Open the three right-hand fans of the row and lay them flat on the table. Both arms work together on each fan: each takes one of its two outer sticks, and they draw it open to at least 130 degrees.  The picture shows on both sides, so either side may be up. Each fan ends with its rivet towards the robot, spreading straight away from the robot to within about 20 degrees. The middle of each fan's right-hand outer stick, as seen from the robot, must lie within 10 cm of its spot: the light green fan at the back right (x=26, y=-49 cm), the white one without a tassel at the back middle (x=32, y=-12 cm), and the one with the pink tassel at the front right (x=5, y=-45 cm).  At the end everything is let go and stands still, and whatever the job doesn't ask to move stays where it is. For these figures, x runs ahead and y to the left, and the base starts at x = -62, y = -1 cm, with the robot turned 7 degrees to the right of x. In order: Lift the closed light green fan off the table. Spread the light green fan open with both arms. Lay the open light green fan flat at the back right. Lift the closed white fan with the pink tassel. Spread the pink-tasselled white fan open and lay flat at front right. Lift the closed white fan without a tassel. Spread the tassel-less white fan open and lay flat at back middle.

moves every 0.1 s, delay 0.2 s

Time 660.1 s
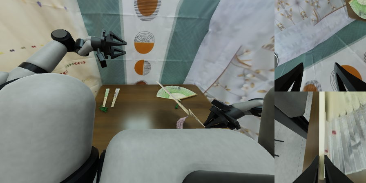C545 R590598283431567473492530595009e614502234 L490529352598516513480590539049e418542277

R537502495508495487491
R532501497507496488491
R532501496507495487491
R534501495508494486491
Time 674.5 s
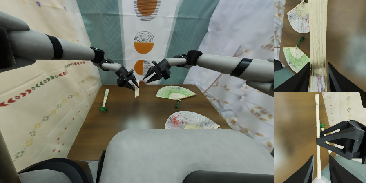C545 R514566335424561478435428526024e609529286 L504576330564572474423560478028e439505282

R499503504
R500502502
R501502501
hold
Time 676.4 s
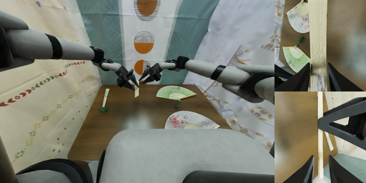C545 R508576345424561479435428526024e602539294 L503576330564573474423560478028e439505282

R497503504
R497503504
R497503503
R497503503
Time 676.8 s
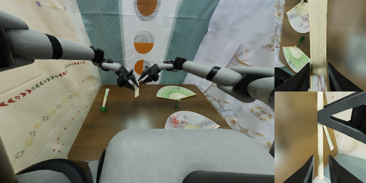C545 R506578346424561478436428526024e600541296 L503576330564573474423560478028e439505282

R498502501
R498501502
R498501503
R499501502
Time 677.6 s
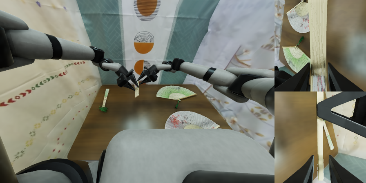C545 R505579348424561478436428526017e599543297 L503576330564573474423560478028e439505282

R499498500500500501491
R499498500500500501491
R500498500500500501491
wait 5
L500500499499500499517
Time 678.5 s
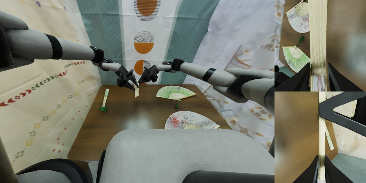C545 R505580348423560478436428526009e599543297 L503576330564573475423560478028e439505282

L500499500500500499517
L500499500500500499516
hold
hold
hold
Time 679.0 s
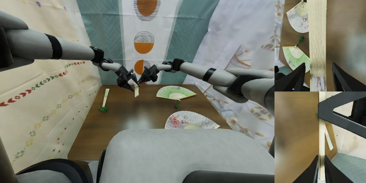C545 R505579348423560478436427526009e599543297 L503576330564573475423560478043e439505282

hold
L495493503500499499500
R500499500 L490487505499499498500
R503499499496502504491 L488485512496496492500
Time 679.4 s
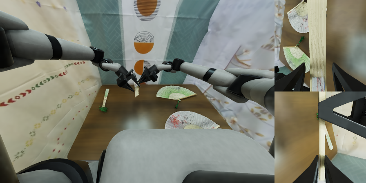C545 R505579348423560478436427526009e599543297 L503576329565572474424561478043e439506282

R505499498492504508491 L488488516494494487500
R506502498490505511491 L490497515491492484500
R506504498490505511491 L492502512490491484500
R505503498490505511491 L496506511490490484500
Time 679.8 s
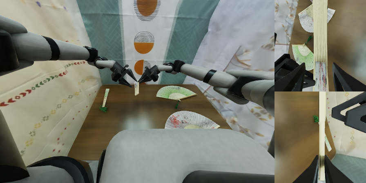C545 R506579347417551477444424533009e600545296 L499570334577558474436570468043e437510284

R505501498491506511491 L501506510491490484500
R504501498491506511491 L501508508491490485500
R504502496490505511491 L499509507491489485500
R501500494490504512491 L498508507491487486482e484524494
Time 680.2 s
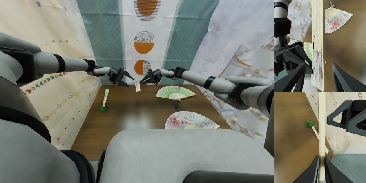C545 R508580347409536478458422547009e602550293 L498573338590537479457577452043e435519286

R501500494491505512491 L498510505491486487482e482523491
R500501493490505512491 L498513502491486488489
R500501492490504511491 L497513502491485488500
R500500492490504511491 L497510501492486489500
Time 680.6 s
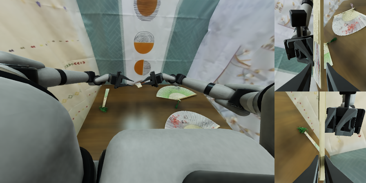C545 R509580346403518481474423559009e604555290 L498576340598517493483576438023e430527284

R499498493492504510491 L497508500494487491500
R499499494494503507491 L498507500496490495500
R500499496496501504491 L501504501498494497500
R500498498498501502491 L503501502499497498500
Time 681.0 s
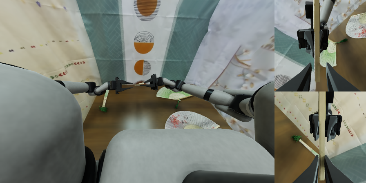C545 R508580343401504485487427568009e605558288 L497579340600504509504572430023e426531281

R500498499 L505501502499497499500
R500499499499500501491 L506501502499497499500
L506501500e496505497
L503502500e496505497
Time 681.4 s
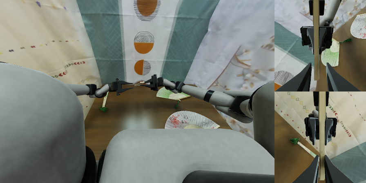C545 R508579343401502486489428569009e605559287 L499579341599501513509571430023e425532280

L500503499
R500500498 L499504499
L500503499
L500503500
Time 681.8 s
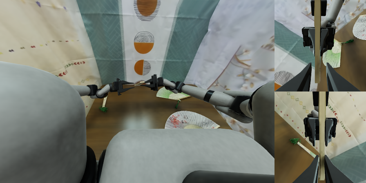C545 R508579343401501486489428569009e605559287 L499579341599500514510571430023e424533279

hold
hold
hold
hold
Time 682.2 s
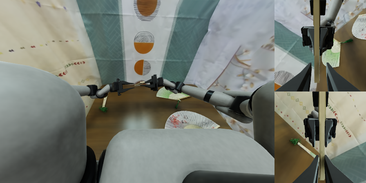C545 R508579343401501486489428569009e605559287 L499579341599501514510571430023e424533279

L503499501500500499500
L505499502
L506499502
L505497503
L504497503
L505497504501499499500
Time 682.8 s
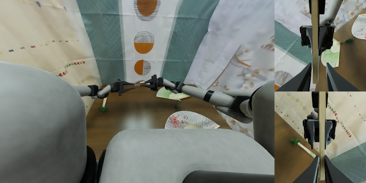C545 R508579343401501485489429569009e605559287 L500580341599501514509570430023e425534280

L504496503
L503496502
L503497501
L502497501e498504499
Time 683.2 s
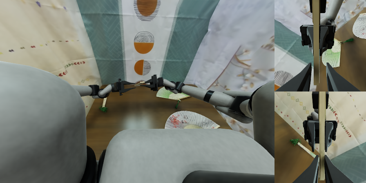C545 R508579343401501485489429569009e605559287 L501580342599501515510571430023e425534280

L502497501e498503498
L501499499500500499477
L499500500500500500477
L500499499500500500489
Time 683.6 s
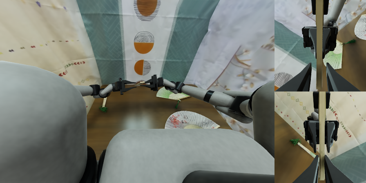C545 R508579343401501485489429569009e605559287 L503579343599499515511571430018e425535280

L500498500500500500492
L500498500500500500492
L499498501500500500492
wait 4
R502503496495500500491 L500495504505500500492
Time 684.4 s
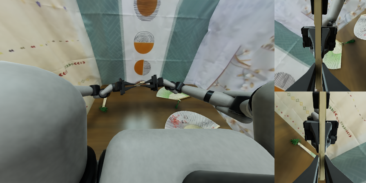C545 R508579343401501485489429569009e605559287 L502580342599500515511571430010e424535280

R503507493491500499491 L501492509509500501492
R506512488485501498491 L502487513513500501492
R507514486482501497491 L502486515515499502492
R508517483480501496491 L502482518517499502491
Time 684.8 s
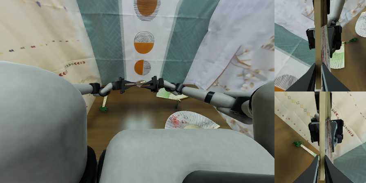C545 R509581340401500485489436576009e607558285 L503577344599500513509578438011e424535281

R508515482481501496491 L503481518517499502488e497508501
R509513481481500496491 L503479517517499501485e495511499
R509513479480499496491 L502482514515498501482
R508513477480500496491 L502481512515498501480
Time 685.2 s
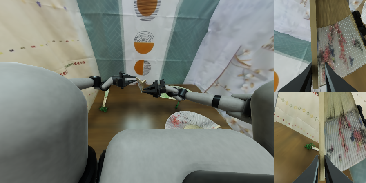C545 R512586334401499487488458590009e611554281 L504570350599500512505590458022e424537282

R508511477480500496491 L502477513517498501477
R509508477480500496491 L502475513518499501475e496510499
R509507477480500496491 L502474512518499501472e496514499
R509506476481499496491 L503478508516499501468
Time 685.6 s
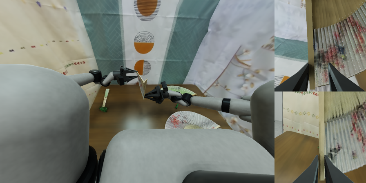C545 R515589325401499487487484598009e615549276 L505562354599501513502598479033e423539282

R508506474480499496491 L503480507516499501466
R508502476480500496491 L503476507517499501463
R509500476480500496491 L504474506518499500460e498514499
R509498477480499496491 L504475504518499501460e498519499
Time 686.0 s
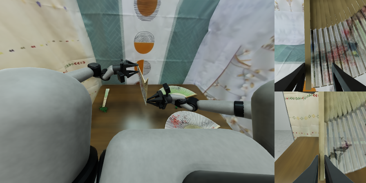C545 R517590317401499487487511599009e618542271 L506555356599501512499600500044e422542281

R509498478481499496491 L504480503515499500460
R506501483487499497491 L504488501509499500460
R504499487490500498491 L504487501509499500460
R503498487489500498491 L503485501510499500460e502517501
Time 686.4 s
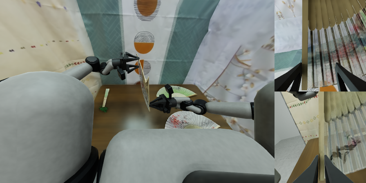C545 R520588310401500488488532594009e620535266 L507548356599500513497598519053e422547281

R503497486488499498491 L502485500510500500460e503522501
R504499488490499498491 L502490501507500499460
R503501490493499498491 L503494500505500499460
R503497489491499499491 L503488499508499500460
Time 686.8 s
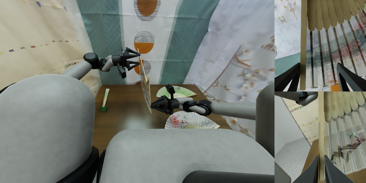C545 R522586307401501488489543590009e621531263 L508545356599500513496596529058e422551281

R503495486488499499491 L503484499511499501460e506520502
R502497489492499499491 L502487499508500500460e507520503
R501501493496499499491 L502495501503500499460
R500503494497499499491 L501499501500500498460
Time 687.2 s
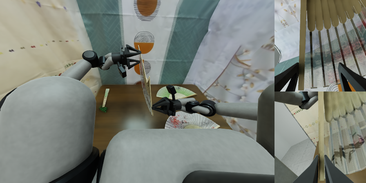C545 R522584304401500488490551585009e621528261 L509540355599501513494592539062e423555281

R500502496 L501498501501500499460
R500502496 L501498501
R500502496 L501497501
R500502497 L500497501
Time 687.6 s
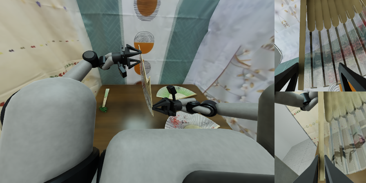C545 R523585304401500488490552585009e621528260 L509541355599500513495592539063e424557281

R500501497 L500497501
R500501497 L500497501500500499460
R500497503 L500499500500500500460
R500497503 L500499500500500500480
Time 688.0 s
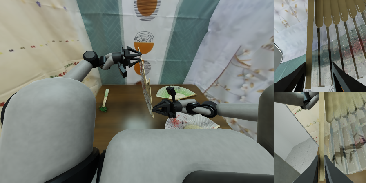C545 R523586302401501487489555583009e621528260 L509541355599499513495592540021e424557282

R500497502 L500499500500500500492
R500497502 L500499500500500500492
R500498502 L500499500500500500492
R500498502
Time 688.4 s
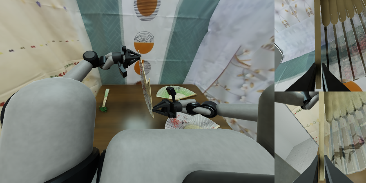C545 R523586302401501487489554583009e621528260 L509540355599499513495592540010e424557282

R500498501
hold
hold
hold
L500500499500500500516
L500500499500500500516
L500500499500500500514
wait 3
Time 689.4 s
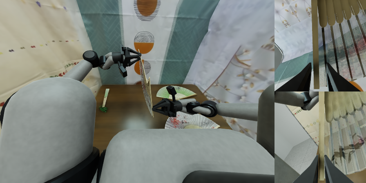C545 R522585303401501487489553584009e621528260 L509540355599499513495592540023e424557281

hold
L495499499
L490499499
L479490497500500504527
L471482495499501508527e490480494
L459470495500500513517e488465493
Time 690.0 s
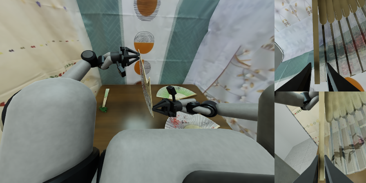C545 R522585303401501487489553584009e621528260 L506540354599501513494592539033e422554280

L454466495501499515500
L471479497501499510500
L489489500501499504500
L501501499
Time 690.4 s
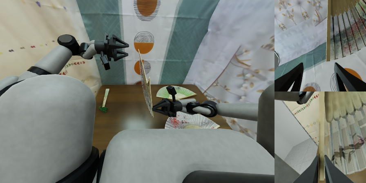C545 R522585303401501487489553584009e621528260 L489528353598516515479589540049e418544278

L501503499
hold
hold
R501508507502499497491
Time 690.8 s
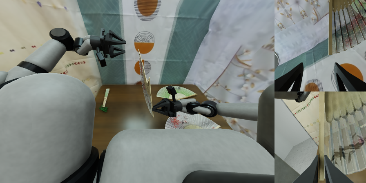C545 R522585303401501487489553584009e621528260 L490528353598516514479589540049e418541277

R501517514504497495491
R506522521507494489491
R509521524509493486491
R512518527510492484491
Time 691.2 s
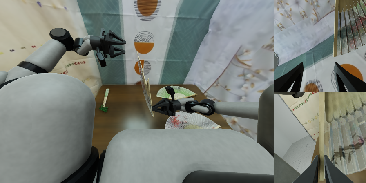C545 R523590306401506484490552585009e620529262 L490529353598517514479589540049e418541277

R511515529511492485491
R510513528511491485491
R509513527510491485491
R508511529511491485491
